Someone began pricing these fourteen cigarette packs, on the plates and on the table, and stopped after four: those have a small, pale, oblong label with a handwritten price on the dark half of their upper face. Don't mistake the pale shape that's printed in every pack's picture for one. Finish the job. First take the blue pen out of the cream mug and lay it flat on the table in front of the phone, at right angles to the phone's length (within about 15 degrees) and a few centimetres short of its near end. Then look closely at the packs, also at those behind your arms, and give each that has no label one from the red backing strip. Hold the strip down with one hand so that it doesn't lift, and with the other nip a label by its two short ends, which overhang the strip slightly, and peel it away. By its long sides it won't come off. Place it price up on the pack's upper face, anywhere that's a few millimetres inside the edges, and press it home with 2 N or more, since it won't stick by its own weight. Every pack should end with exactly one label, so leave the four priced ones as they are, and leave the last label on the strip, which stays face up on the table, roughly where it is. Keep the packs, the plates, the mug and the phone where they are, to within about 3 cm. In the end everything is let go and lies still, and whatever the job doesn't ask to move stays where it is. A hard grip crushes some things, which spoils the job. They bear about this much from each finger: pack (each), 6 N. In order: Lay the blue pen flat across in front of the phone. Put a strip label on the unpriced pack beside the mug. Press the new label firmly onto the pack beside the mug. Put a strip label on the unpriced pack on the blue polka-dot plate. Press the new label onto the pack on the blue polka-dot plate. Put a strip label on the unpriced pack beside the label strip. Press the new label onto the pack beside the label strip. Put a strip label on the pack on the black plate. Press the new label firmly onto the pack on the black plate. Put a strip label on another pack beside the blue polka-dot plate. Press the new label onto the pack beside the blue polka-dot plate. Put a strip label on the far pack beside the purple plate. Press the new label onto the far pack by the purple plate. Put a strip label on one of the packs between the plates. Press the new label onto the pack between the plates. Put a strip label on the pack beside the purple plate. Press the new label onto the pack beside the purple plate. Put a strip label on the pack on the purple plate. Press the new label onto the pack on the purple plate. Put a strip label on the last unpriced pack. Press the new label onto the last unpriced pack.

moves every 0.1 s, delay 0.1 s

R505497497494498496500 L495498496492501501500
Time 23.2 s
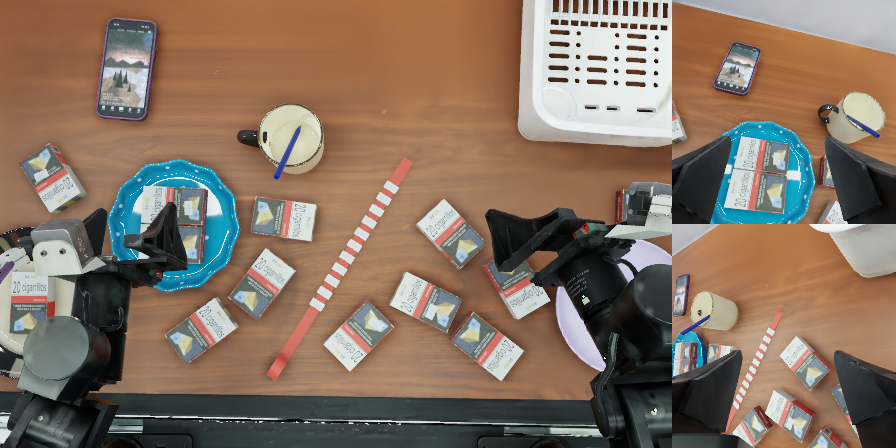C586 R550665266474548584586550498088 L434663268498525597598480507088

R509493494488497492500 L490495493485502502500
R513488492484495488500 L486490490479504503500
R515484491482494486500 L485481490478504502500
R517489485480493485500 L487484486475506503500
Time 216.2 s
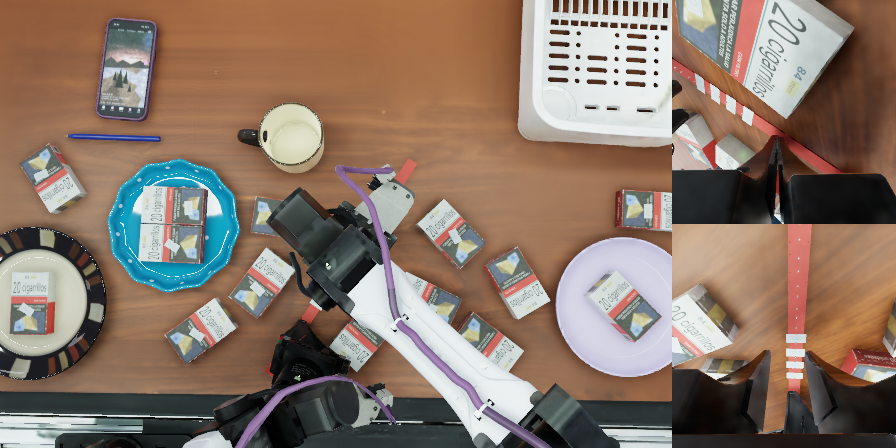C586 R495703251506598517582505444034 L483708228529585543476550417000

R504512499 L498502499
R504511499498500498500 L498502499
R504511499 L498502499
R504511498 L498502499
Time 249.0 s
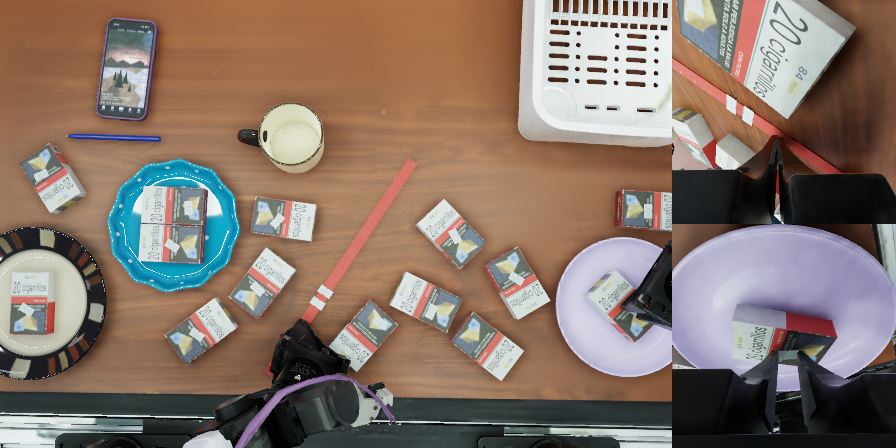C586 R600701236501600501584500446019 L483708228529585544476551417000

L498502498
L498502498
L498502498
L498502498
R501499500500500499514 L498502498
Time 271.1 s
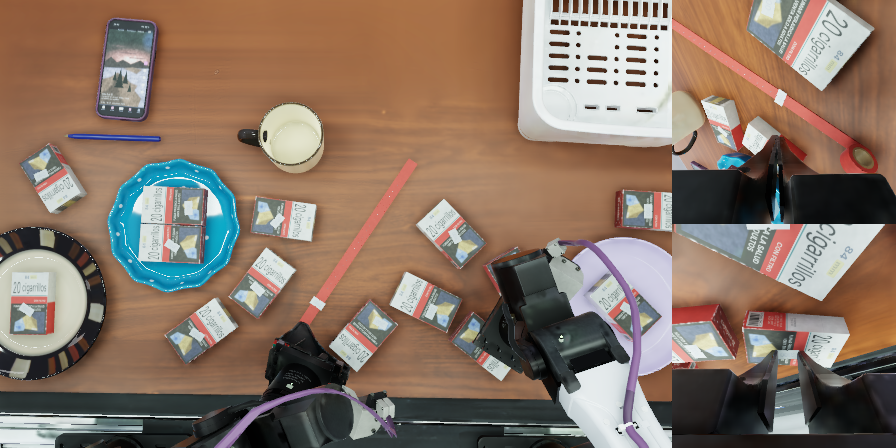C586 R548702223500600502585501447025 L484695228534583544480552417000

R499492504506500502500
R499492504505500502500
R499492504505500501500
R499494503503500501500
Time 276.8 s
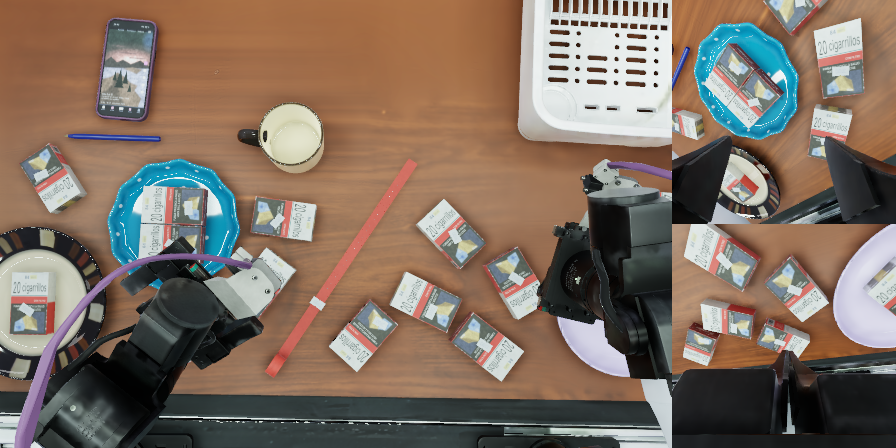C586 R560669246498597523598507481000 L446674245510587549566531431087

R520459522507484494500 L466481500490476490500
R518462520507486494500 L467482500489476490500
R515468515506488495500 L467484499488476490500
R512472511505490496500 L468486498487476490500
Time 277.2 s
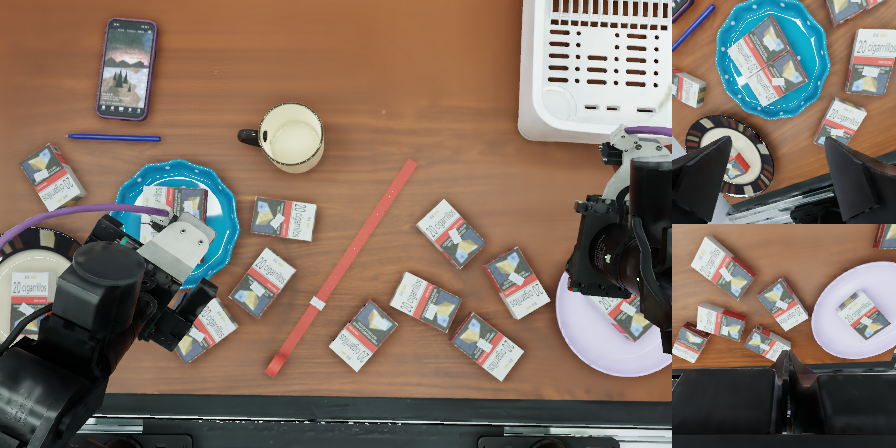C586 R564661252499596527600503494000 L435666249505588547584522450087

R508477508505493498500 L468486498488476490500
R506481505505496498500 L470485498488476489500
R504484504505498499500 L481490494491483491500
R504484504505499499500 L484492493491485492500
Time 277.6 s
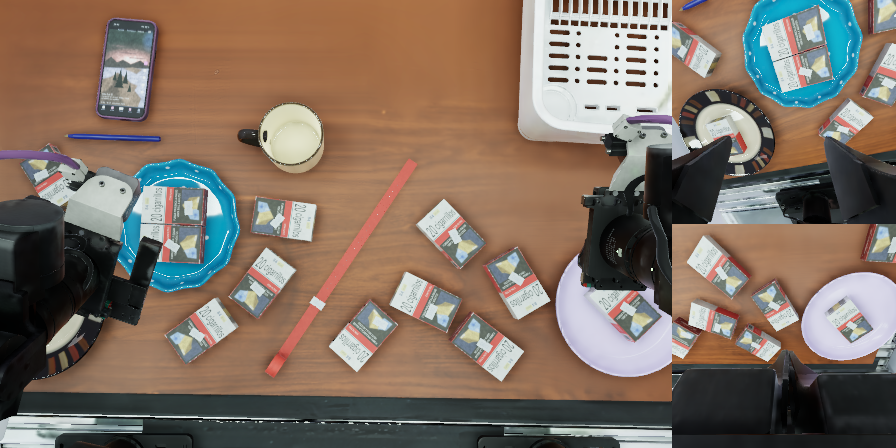C586 R566659253499597526600501499000 L424661253500591542595513472087

R503484505505499499500 L486493492491486492500
R503484505505500499500 L485491495491485492500
R503486505505500500500 L488493496493488493500
R503491503504500500500 L491495493494490494500
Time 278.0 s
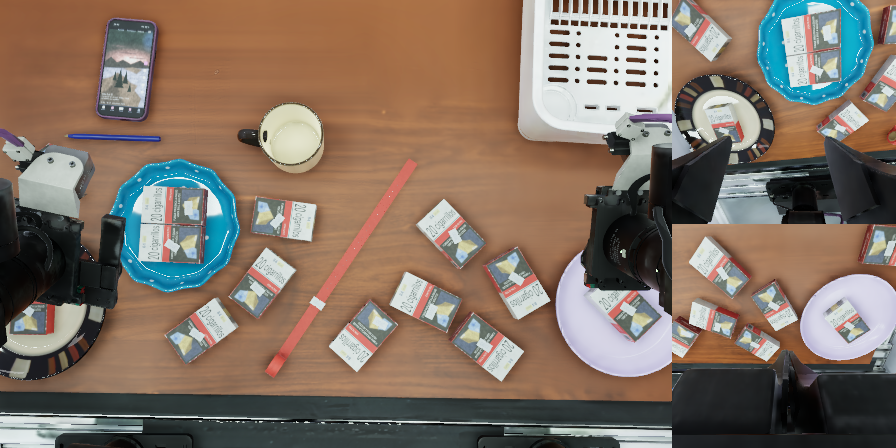C586 R566657254499596529600501500000 L419658254498593538598509484087

R502496500 L494496491494492494500
R500497500 L493495493494492494500
R499497500 L493495495495492494500
R499497500 L496497494495494494500
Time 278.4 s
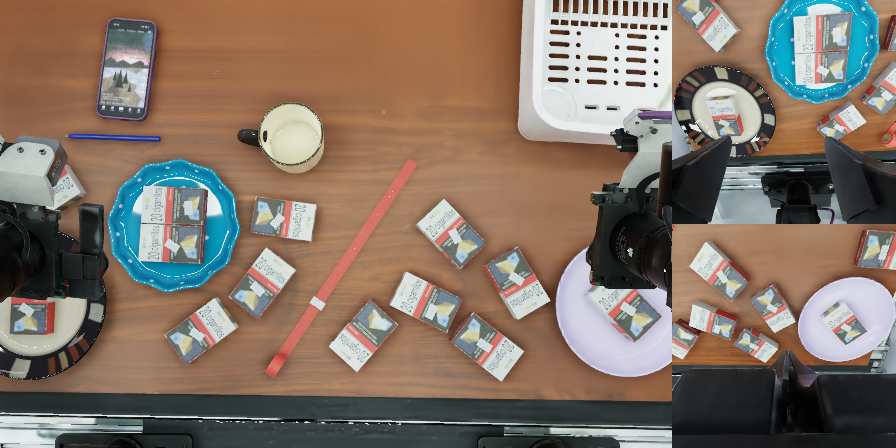C586 R567656254500596529600500500000 L416657254498593536599506491087

R499497500 L497497493495494494500
R499497500 L497496493496494494500
R499498500 L495495494496493494500
L497497494496494495500
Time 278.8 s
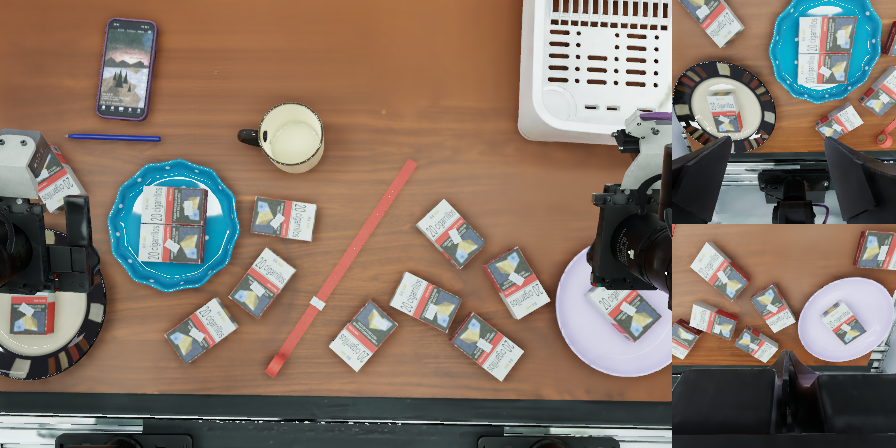C586 R567656254499595530600500500000 L414656255498594534600504495087

L500499493496496496500
L502500492497498496500
L503500492497498496500
L503500492497498496500
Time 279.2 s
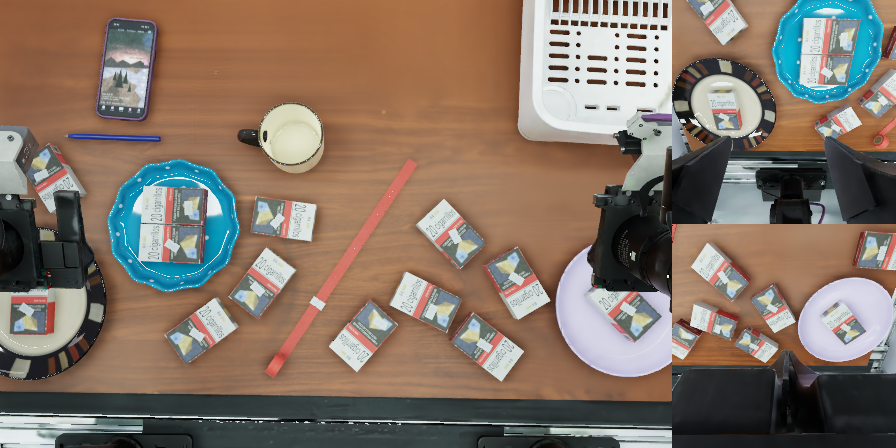C586 R567655254499595530600501500000 L413655255498594533600503498087

L503500492497498496500
L502500493498499497500
L501499496
L501499498
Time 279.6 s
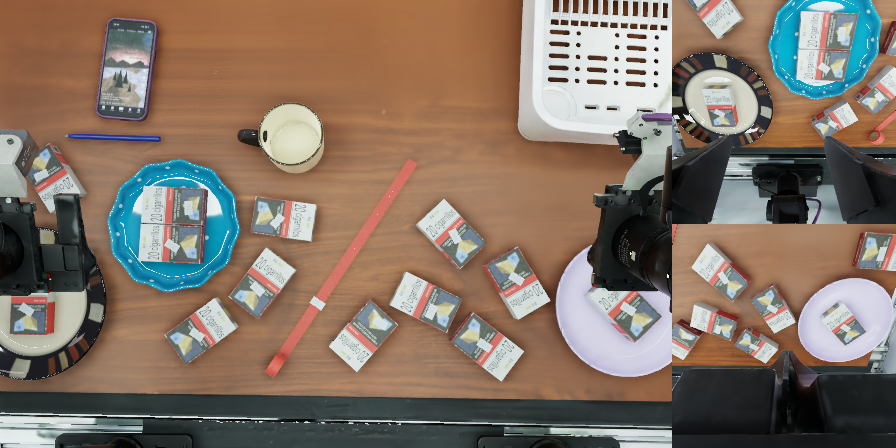C586 R567655254499595531600501500000 L414656253500595531600501499087

hold
hold
hold
hold
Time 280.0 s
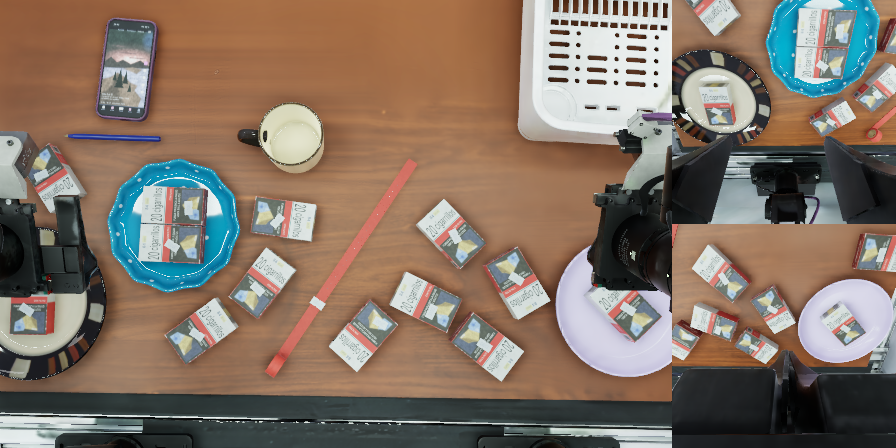C586 R567655254499595531600501500000 L414656253500595531600500499087

L499498500
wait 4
R500501499499500500540
R500501500499500500540
R500500500499500500540
R500500500499500500540
R500500500499500500540
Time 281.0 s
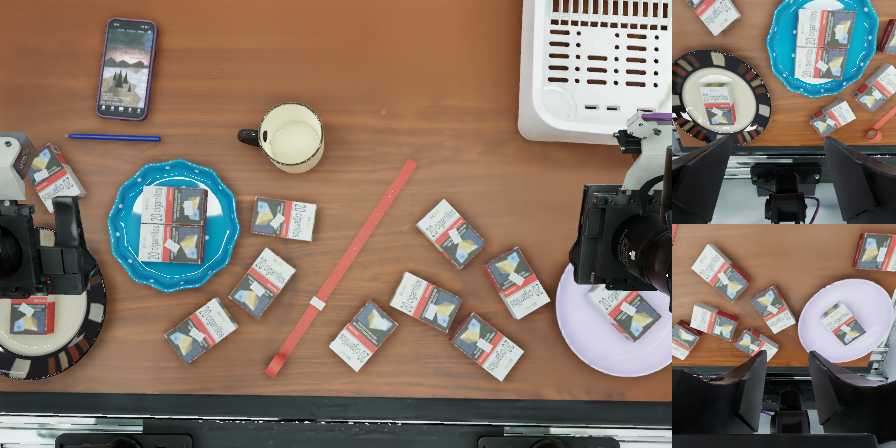C586 R567655254499595531600501500047 L414655253500595531600500499087

R500500500499500500533
R500500500499500500511
R500500500499500500505
hold
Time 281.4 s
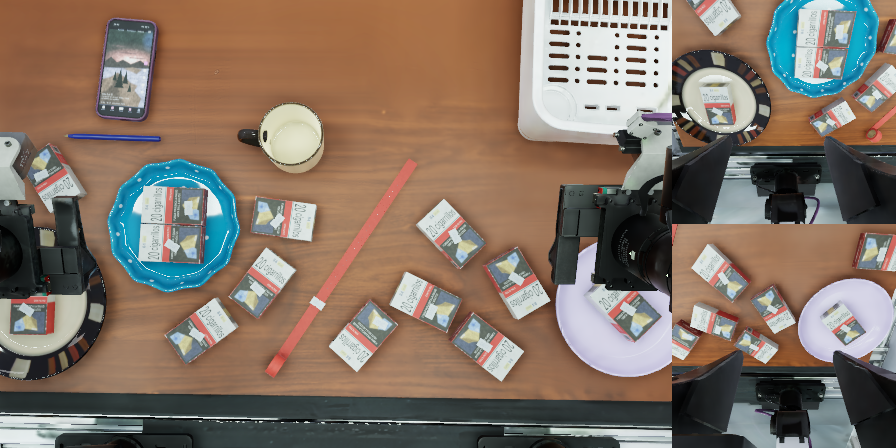C586 R567656254499595531600501500087 L414655253500595531600500499087

hold
hold
R500498500
hold
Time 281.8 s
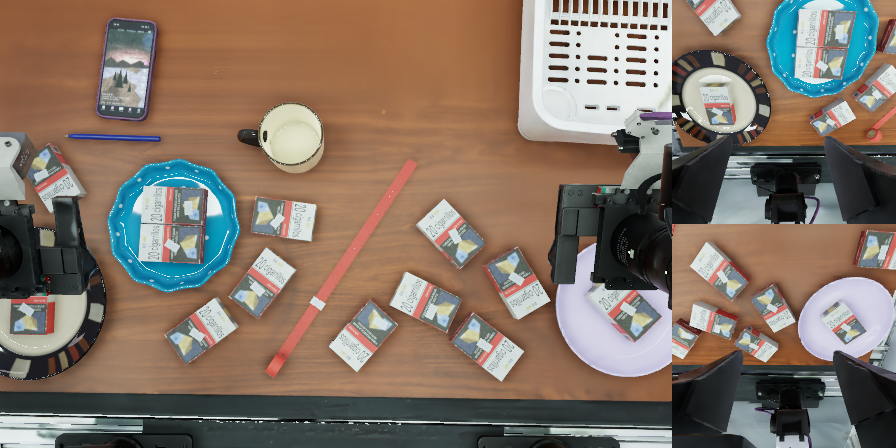C586 R567656254499595530600500500087 L414655253500595531600500499087

hold
hold
hold
hold
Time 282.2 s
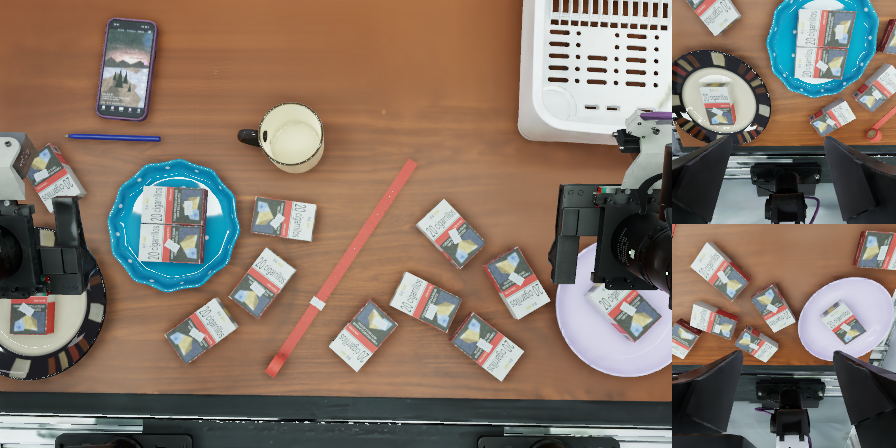C586 R567656254499595530600500500087 L414655253500595531600500499087

hold
hold
hold
hold
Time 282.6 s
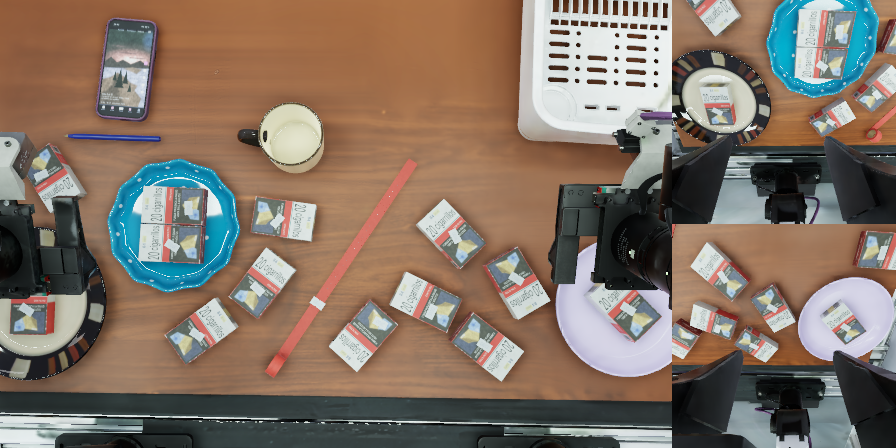C586 R567656254499595530600500500087 L414655253500595531600500499087

hold
hold
hold
hold
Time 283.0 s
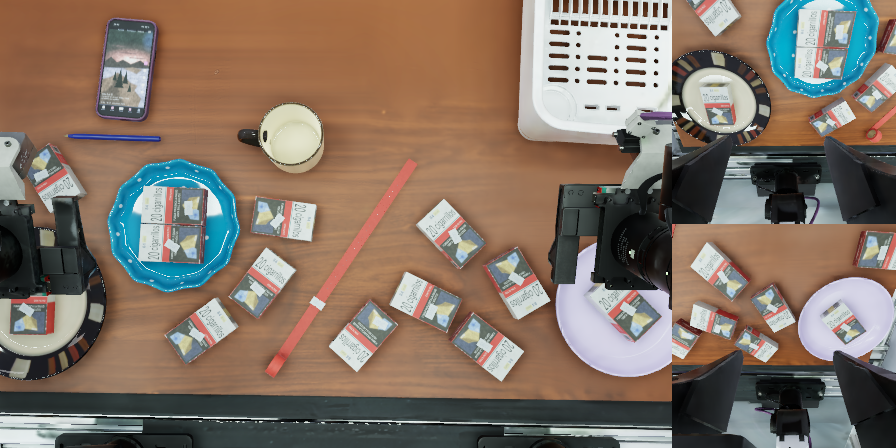C586 R567656254499595530600500500087 L414655253500595531600500499087

done
